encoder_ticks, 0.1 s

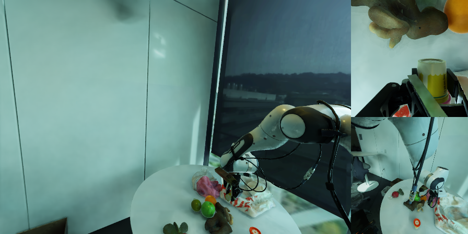R joints 2 37 -9 -109 11 147 72, 630 -72 98, 3 1 -100, 100 6 3, 42. Camera 0 533 684, 94 -32 -14, -31 -95 7
2073,2466,1944,808,2176,3715,2863,42

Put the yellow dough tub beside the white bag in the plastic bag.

2089,2407,1926,768,2157,3677,2875,3
